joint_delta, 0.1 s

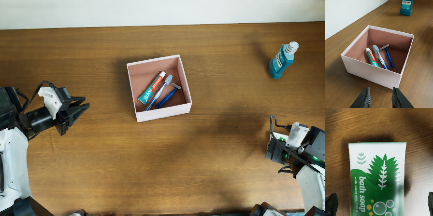R joints -34 71 27 -21 -7 -13, 225 -374 34, 41 -13 -90, -31 -95 0, 82. L joints 25 84 62 -49 69 71, 328 229 232, 50 -80 -33, -85 -53 -1, 20. Camera 39 35 907, 37 -2 -93, -4 -100 1

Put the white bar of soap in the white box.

R516540484564508520501 L500500500500500500499
